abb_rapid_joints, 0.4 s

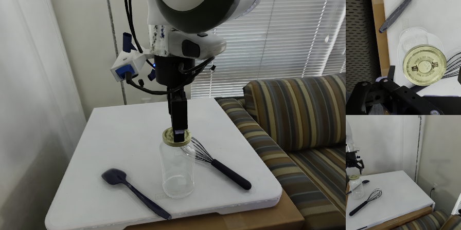R joints 31 29 -11 -109 8 137 142, 593 218 188, 0 -1 -100, 79 -61 1, 88. Camera 323 462 433, 66 -57 -50, -67 -75 -3
MoveAbsJ [31.0,29.3,-11.2,-108.7,7.6,137.2,141.8], vmax, fine, tool0;
g_MoveTo 88.0;

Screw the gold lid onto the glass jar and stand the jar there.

MoveAbsJ [31.9,23.0,-12.4,-109.7,7.0,131.7,143.7], vmax, fine, tool0;
